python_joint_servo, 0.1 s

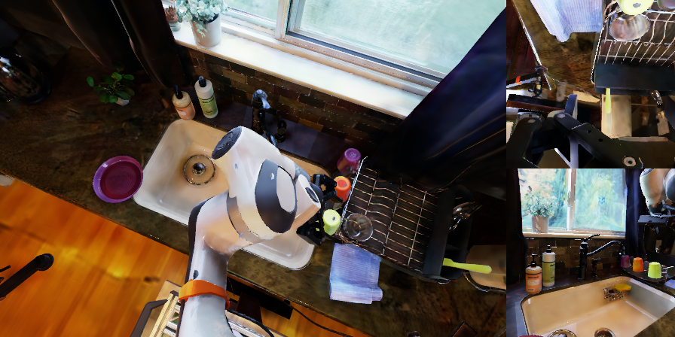R joints 38 -18 -23 -131 -53 96 116, 458 -94 328, 5 -72 -69, 100 7 0, 86. Camera 306 55 912, 31 13 -94, 41 -91 1
arm.servo_j([0.662, -0.312, -0.409, -2.279, -0.921, 1.678, 2.023])
arm.gripper.move(0.086)

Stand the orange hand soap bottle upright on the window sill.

arm.servo_j([0.663, -0.322, -0.417, -2.273, -0.902, 1.681, 2.001])
